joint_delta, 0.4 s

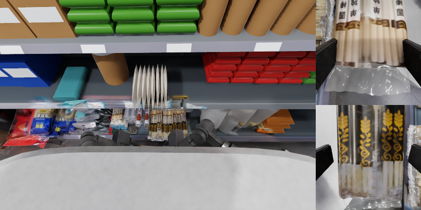R joints 119 -84 -142 -79 42 76 -43, 269 -16 244, 0 41 -91, 100 0 0, 94. L joints -87 -67 152 -106 -27 54 34, 271 143 241, 0 -57 -82, -100 0 0, 68. Torso joints 28. Base. Camera 62 -1 1122, 52 3 -86, 2 -100 -3

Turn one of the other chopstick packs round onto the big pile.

R500498498509500494493460 L500500500500500500501480 B500500500
